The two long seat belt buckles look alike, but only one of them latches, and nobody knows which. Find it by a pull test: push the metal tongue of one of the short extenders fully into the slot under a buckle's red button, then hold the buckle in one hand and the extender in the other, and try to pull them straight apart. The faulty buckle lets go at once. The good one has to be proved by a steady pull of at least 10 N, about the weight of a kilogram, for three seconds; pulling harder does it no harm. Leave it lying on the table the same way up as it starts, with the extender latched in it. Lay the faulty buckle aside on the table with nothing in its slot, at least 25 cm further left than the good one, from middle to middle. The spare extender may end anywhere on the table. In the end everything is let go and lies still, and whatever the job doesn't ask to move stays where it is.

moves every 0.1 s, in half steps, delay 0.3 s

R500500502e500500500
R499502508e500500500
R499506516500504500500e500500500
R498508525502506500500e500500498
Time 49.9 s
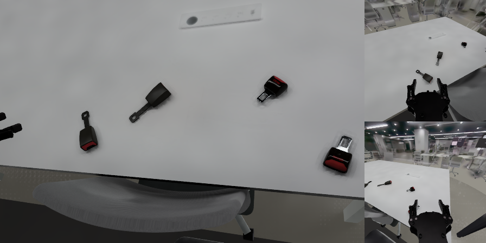C557 R568607291479527594598499522070e526625182 L353609333543558569584501446070e331609216

R493510532502504500500e502498498
R492516536500506500500e502498500
R491516540500508500500e502498500
R487518545502508500500e502498498
R486522547502510500500e504498497
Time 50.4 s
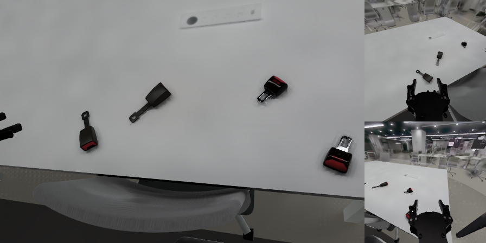C557 R568609297484526595599499517070e527625182 L353609333543558569584501446070e331609216

R482526548500510502500e504498497
R476528547500510502500e504498499
R476530547500512502500e504498497
R471534544498514502500e504498497
R468538538498514502500e504496497
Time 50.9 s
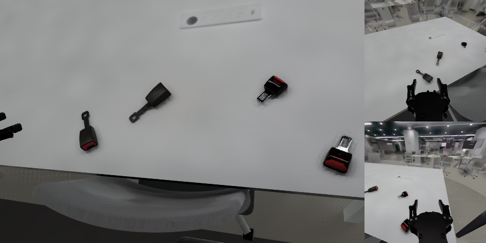C557 R566615310496525597600499504070e527624181 L353609333543558569584501446070e331609216

R465540532497514505500e503496495
R464544526495516507500e504496497
R461546521495516505500e504498497
R458550513495516505500e501498496
R457552507493516507500e503496495
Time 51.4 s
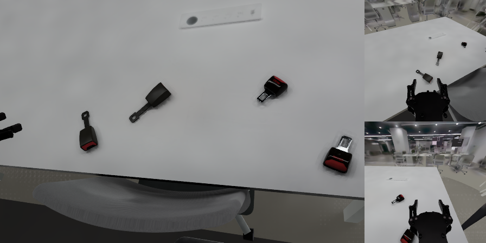C557 R561624319511527596599502488070e528624181 L353609333543558569584501446070e331609216

R455554500491516506500e503496495
R456554491491516506500e503496495
R455554483489516506500e501496496
R457554477487516504500e501498496
R457550473487514504500e501498496
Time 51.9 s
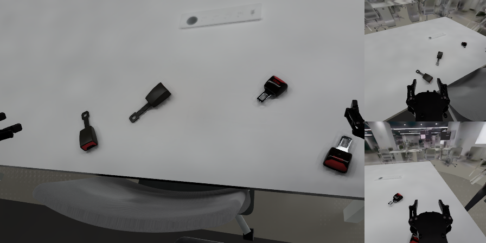C557 R553637320526533590595505470070e528623180 L353609333543558569584501446070e331609216

R458550469489514504500e503496495
R462546466489512504500e503496495
R464544466487510504500e501498496
R470536465488510502500e502498498
R472530466490508502500e502498498
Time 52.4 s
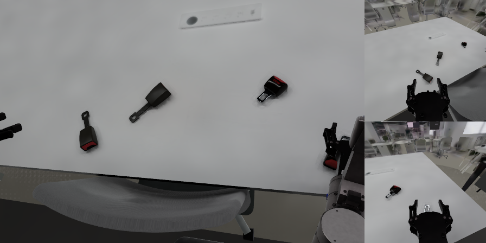C557 R545649313538543582590504456070e528623179 L353609333543558569584501446070e331609216

R475526470490508502500e502498500
R482520477492506501500e502500502
R485514484494502501500e502500500
R492506491e502500500
R493504495e502500500
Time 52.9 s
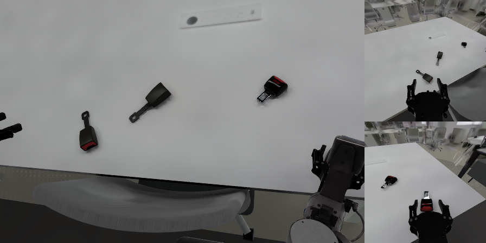C557 R539657304544551573585501448070e529622178 L353609333543558569584501446070e331609216

hold
hold
hold
hold
L502502502e500502502
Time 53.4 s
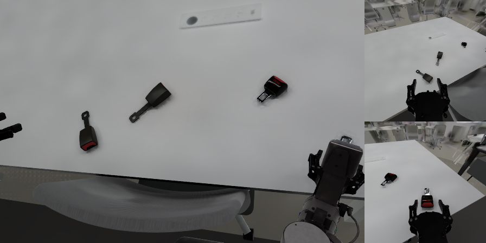C557 R537659302545553572585500447070e529622178 L353609333543558569584501446070e332609217

L507506507500500498500e501504506
L515514514499502494500e504508513
L524522520496504490500e506512521
L531526529496504489500e507516529
L543530535496506487500e510518535
L553536538495508485500e511520541
L562540542493510485500e514520546
L573544546492510487500e515518554
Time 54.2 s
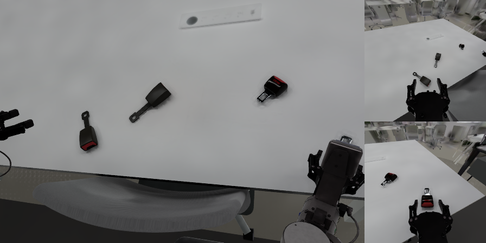C557 R537659302545553572585500447070e529622178 L358613337549557566582495444070e333611221

L583544549492512487500e516516558
L595546545492514489500e519514562
L599546544490516491500e519510566
L604546541491516493500e520506570
L604546541492516499500e520500572
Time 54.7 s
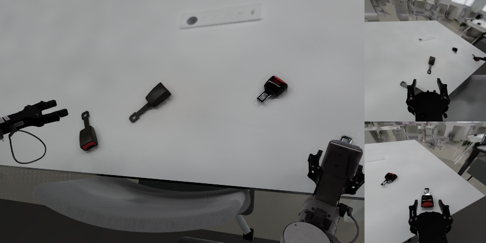C557 R537659302545553572585500447070e529622178 L376624348561555558576482438070e336615234

L607546534490518504500e521496574
L603544531491518506500e521490576
L596544526493518509500e520486572
L585546524494516513500e520480570
L573544522495514517500e520476568
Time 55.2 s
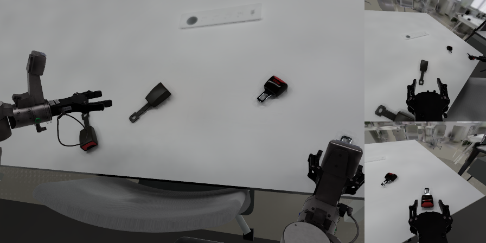C557 R537659302545553572585500447070e529622178 L401637358569558544566475429070e341616251

L561544522497514521500e519472564
L546542522497512521500e518470560
L532538523500510522500e517468554
L518534523502508524500e514466548
L510530523502508522500e514466544
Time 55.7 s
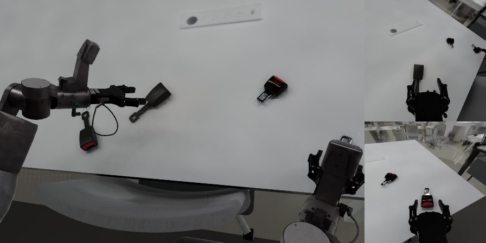C557 R537659302545553572585500447070e529622178 L420649363564570532560480422070e346610267

L500526524502506522500e513468538
L492520526503502520500e510470533
L490514522503502518500e507474527
L487512518503502516500e506478521
L489508516504502511500e505484515
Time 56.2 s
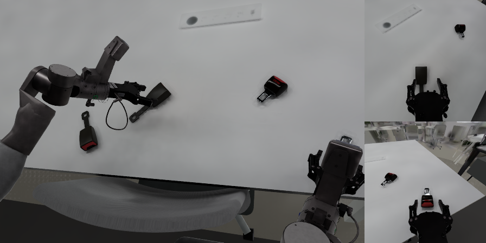C557 R537659302545553572585500447070e529622178 L423658370550581529558494419070e349602279

L493504509e501490508
L497502505e501496504
hold
hold
hold
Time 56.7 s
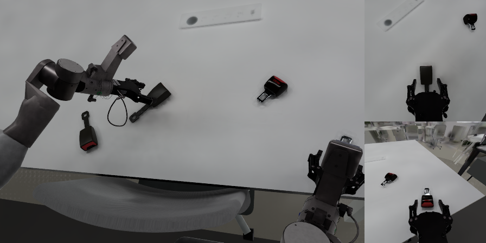C557 R537659302545553572585500447070e529622178 L421660372544585530557500418070e351599282

hold
R503510506 L505510505
R506520511 L510520509
R508526513 L514526508
R508524513 L514526508
R508524513 L514526508
R506518511 L511520504
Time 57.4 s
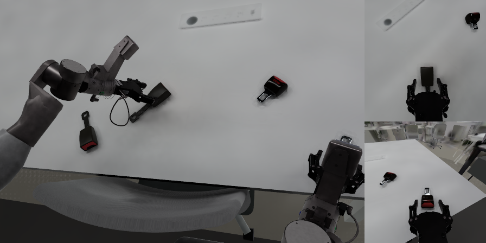C557 R538661304544553572585500447070e529622179 L421662374544585531557500418070e352599283

R506518509 L509518505
R504518511 L509518507
R503512508 L507514503
R503506506 L504506501
R501504504 L504506501
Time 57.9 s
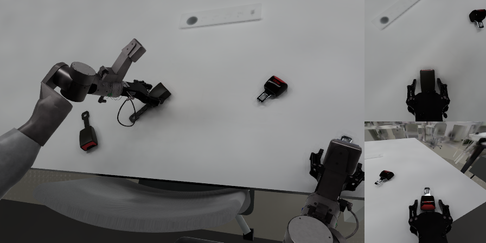C557 R540667306545553572585500447070e529623181 L424668376544585531557500418070e356601284

R501504504500500500460 L504504501500500500460
R500502502500500500460 L502502500500500500460
R500500502500502500470 L502502500500500500470
R500500502500502500478 L502500500500500500479
R498500502500500500478 L502500500500500500479
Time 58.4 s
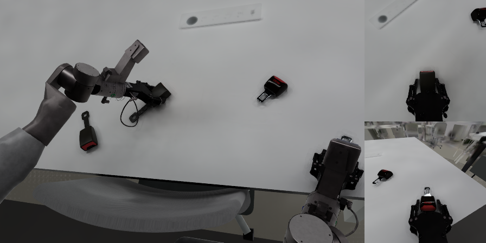C557 R540668307545553572585500447051e529624182 L425669376544585531557500418049e357601285

R500500500500500500478 L502500500500500500479
R500490500 L502492500
R500480500 L500482500
R502474500 L502474500
R502474500 L501468504
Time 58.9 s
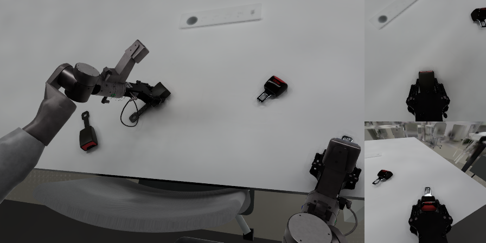C557 R540668307545553572585500447051e529624182 L425669376544585531557500418049e357601285

R504474499 L503468504
R502474502 L503468504
R504474501 L502468502
R502472502 L502468502
R504480501 L500478502
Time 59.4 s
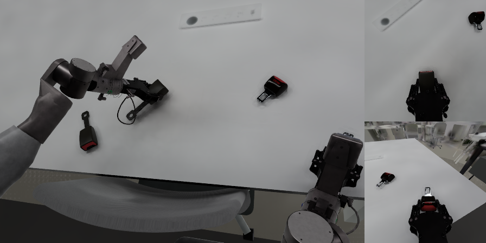C557 R539663307545554572585500447051e529624182 L425664376543585530557500418049e356600285

R502490502 L502488502
R502496500 L502494502
R502498500 L502494502
L502494502
L502494502
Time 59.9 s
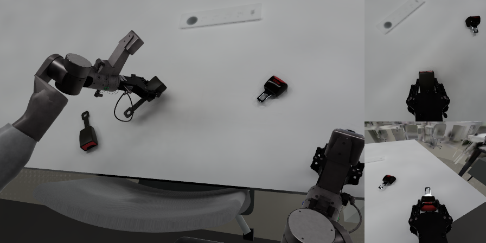C557 R540659307545553572585500447051e529624182 L425660376543585530557500418049e355598285

L500496500
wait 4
R497498505502498500490e502500502
R483498519504492501490e506500509
R462498539507484503490e509504519
R443496557509476505490e513506530
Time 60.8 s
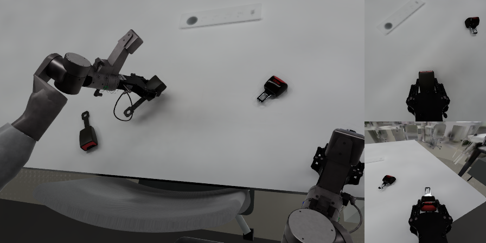C557 R540659307545553572585501447051e530624183 L425660376544585531557500418049e355598285

R427492569511470506490e519506539
R414488576513464506490e522504547
R400484580515458506490e526502554
R390482578515454506490e529500560
R383478573517450503490e532496566
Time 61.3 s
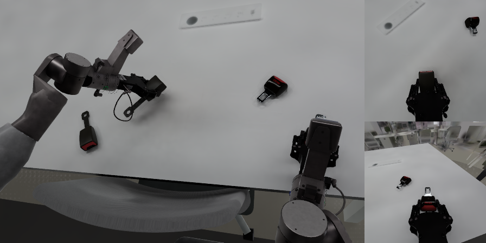C557 R524658321524548585594509468051e533624190 L425660376544585531557500418049e355598285

R379478563516446501490e534490567
R383480551514444500490e534484569
R391484537514444498490e537480571
R402490523511442494490e536474569
R416498508509442490490e536468567
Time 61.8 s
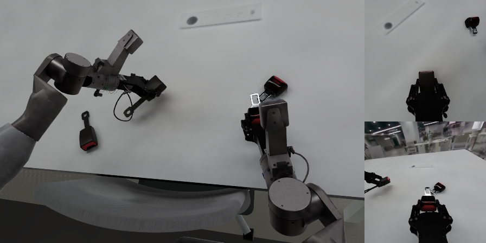C557 R492653338479536591597515516051e541622205 L425660376544585531557500418049e355598285

R435502499508446488490e535464565
R454508490506448487490e533460559
R475514482504450485490e531456553
R494518477501454484490e531454550
R512522474499458482490e528452544
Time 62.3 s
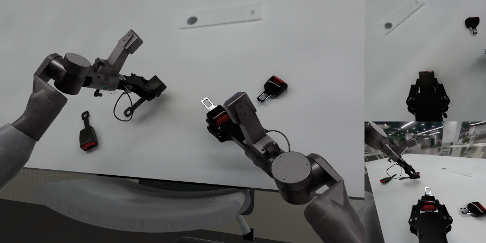C557 R471653338437532571577507564051e550615220 L425660376544585531557500418049e355598285

R527522471497460482490e525454536
R540520473497466482490e523456530
R547516476497472484490e521458525
R549514475495474485490e518462519
R547512480496480487490e513468516
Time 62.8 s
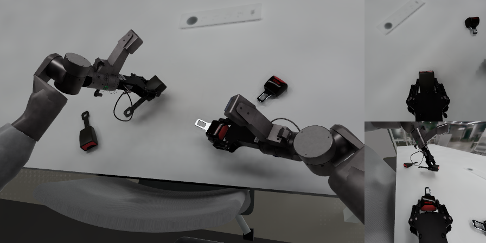C557 R472657330421541545549501587051e556605230 L425660376544585531557500418049e355598285

R542508485496484489490e512474512
R532506486497488492490e508480509
R522502496499494494490e505488505
R510502498e502496502
hold
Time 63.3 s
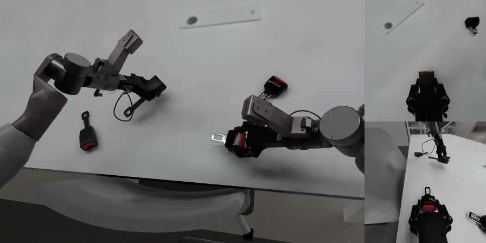C557 R482661323418551527531500595051e560597234 L425660376544585531557500418049e355598285

hold
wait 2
L527496489502510500490e505496505
L589490452506540497490e511488514
L655486396507576495490e521476525
L671496339506600497490e525468530
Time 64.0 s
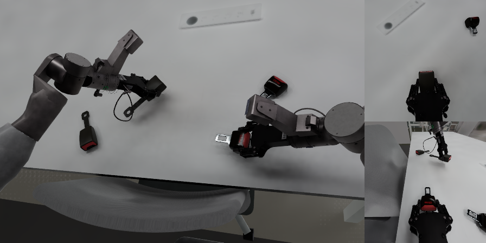C557 R484661323419553525529500596051e560596234 L425660375544585530556500417049e355598286

L632512309501606504490e525466530
L570526319498592511490e522468525
L526522382498558511490e513478516
L504510453499524506490e505488507
L501500494
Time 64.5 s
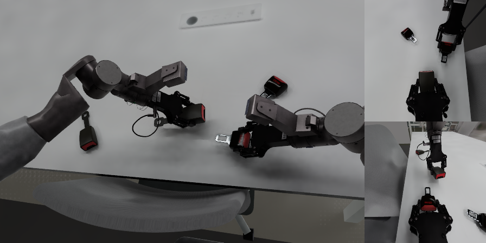C557 R484661323419553525529500596051e560596234 L458660341555583493486501401049e359592291

hold
hold
hold
R496498501 L504502501
R492498501 L508502501
